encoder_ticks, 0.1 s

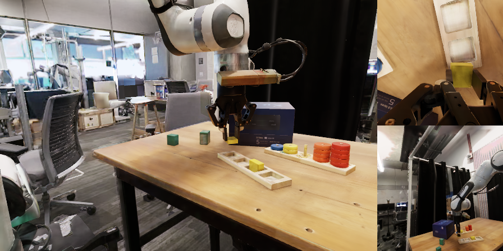R joints 3 10 7 -126 -2 138 -48, 548 98 60, 2 0 -100, -86 51 -2, 27. Camera 59 -307 224, 63 75 -21, 76 -65 -3
2083,2164,2127,612,2030,3617,1502,27

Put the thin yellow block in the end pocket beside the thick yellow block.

2015,2086,2099,524,2057,3612,1302,0
